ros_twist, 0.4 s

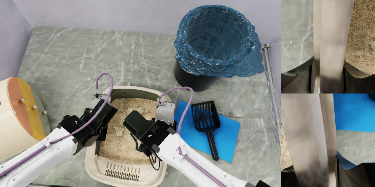R 237 -91 66, 33 -31 -89, -10 -95 29, 31. L 258 175 45, 36 14 -92, -6 -98 -17, 32. Camera 156 -5 770, 34 3 -94, 8 -100 0

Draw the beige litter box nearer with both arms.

right_twist: {linear: {x: 0.002, y: 0.000, z: 0.002}, angular: {x: 0.00, y: 0.00, z: 0.00}}
right_gripper: {position: 0.000}
left_twist: {linear: {x: 0.000, y: -0.003, z: 0.002}, angular: {x: 0.00, y: 0.00, z: 0.00}}
left_gripper: {position: 0.000}
